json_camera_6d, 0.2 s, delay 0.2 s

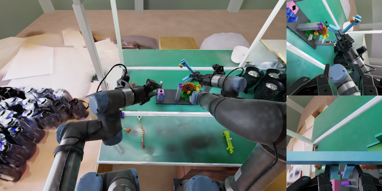R 333 -122 962, -46 -23 86, 72 47 51, 37. L 66 -27 685, 72 -18 67, 35 -74 -57, 40. Camera 914, -1 -65 -76
{"right": {"position": [0.333, -0.122, 0.962], "rotation": [0.520, -0.852, 0.055, 0.718, 0.471, 0.513], "gripper": 0.037}, "left": {"position": [0.066, -0.027, 0.685], "rotation": [-0.603, -0.646, 0.468, 0.350, -0.741, -0.572], "gripper": 0.040}}

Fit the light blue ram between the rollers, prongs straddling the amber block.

{"right": {"position": [0.346, -0.111, 0.974], "rotation": [0.511, -0.859, 0.045, 0.731, 0.461, 0.503], "gripper": 0.000}, "left": {"position": [0.066, -0.027, 0.685], "rotation": [-0.602, -0.647, 0.468, 0.351, -0.741, -0.573], "gripper": 0.040}}
